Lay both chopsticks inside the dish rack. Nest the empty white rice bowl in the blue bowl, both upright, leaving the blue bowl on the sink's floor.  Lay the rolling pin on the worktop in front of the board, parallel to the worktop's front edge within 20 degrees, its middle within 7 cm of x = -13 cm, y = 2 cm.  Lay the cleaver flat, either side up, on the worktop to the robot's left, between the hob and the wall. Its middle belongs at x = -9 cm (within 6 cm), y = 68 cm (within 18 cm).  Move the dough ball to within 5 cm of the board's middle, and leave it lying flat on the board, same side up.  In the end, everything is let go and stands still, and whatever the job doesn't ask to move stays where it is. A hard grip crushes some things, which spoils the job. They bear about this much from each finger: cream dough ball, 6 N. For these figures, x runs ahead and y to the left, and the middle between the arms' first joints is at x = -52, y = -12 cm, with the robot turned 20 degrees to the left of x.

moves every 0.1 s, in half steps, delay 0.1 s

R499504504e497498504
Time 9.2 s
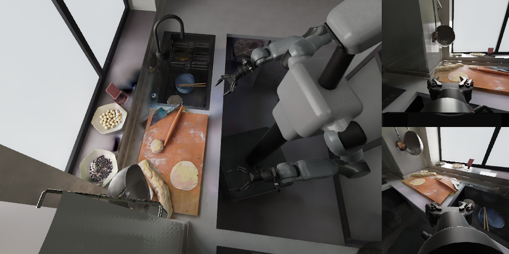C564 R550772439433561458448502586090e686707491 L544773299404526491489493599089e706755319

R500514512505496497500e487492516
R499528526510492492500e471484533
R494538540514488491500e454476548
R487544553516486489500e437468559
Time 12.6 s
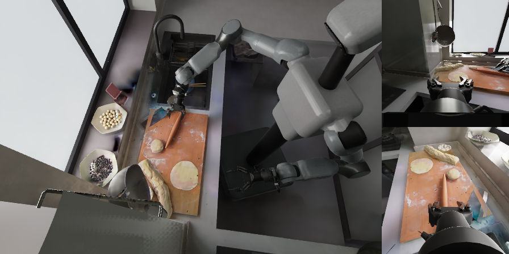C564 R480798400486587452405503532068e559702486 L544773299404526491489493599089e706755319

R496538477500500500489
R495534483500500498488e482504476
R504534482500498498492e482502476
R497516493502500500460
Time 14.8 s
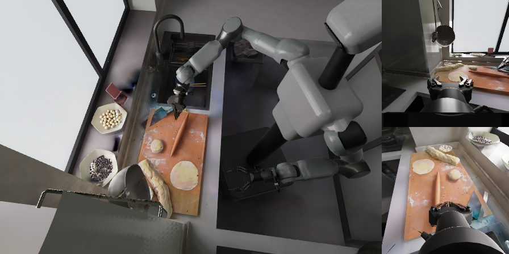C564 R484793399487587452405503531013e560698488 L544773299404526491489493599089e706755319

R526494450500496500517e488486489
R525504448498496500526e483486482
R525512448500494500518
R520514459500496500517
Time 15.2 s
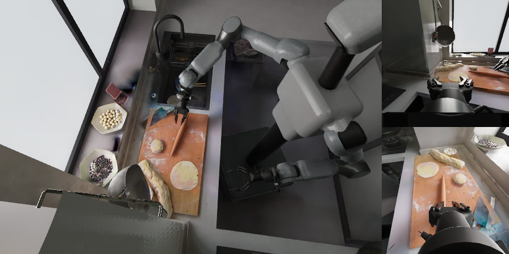C564 R488794391488587452405503530043e559697487 L544773299404526491489493599089e706755319

R519510467500496500509
R511508484500498500505
R505504493
Re495492495
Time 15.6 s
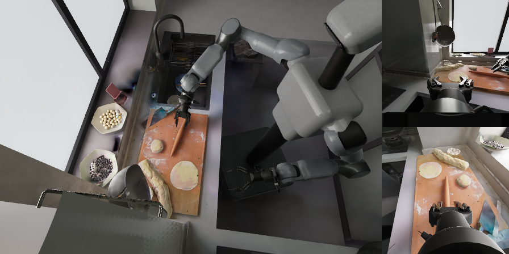C564 R490795387488587451404503528051e558697485 L544773299404526491489493599089e706755319

Re495492495
hold
R499498496
hold
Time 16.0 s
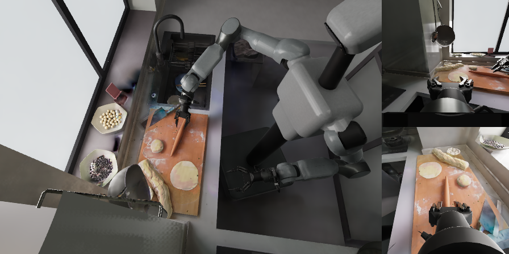C564 R490795387488587451404503528051e557697485 L544773299404526491489493599089e706755319

hold
hold
hold
hold
hold
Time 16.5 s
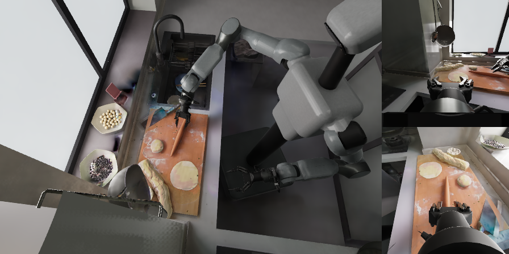C564 R490795387488587451404503528051e557697484 L544773299404526491489493599089e706755319

R502516490500502498500
R506532483500506498500
R505544476
R503548474
R496538477e480506469
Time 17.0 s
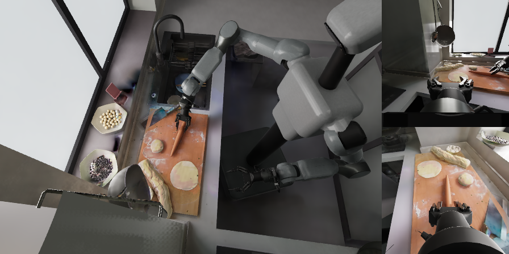C564 R490802383488587452405503531051e555699481 L544773299404526491489493599089e706755319

R497530483e483498474
R495514495502500500460
R496504499502502500460
R498500500502502502460
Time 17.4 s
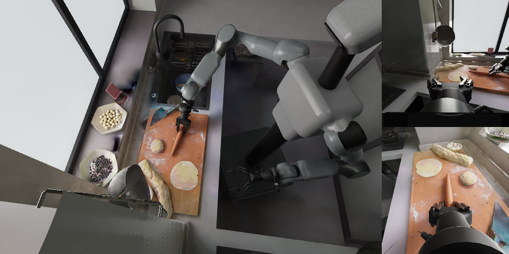C564 R490806380488587452405504531036e553700478 L544773299404526491489493599089e706755319

R500500500500500500469
R502500500500500500469
R498500502500500500469
hold
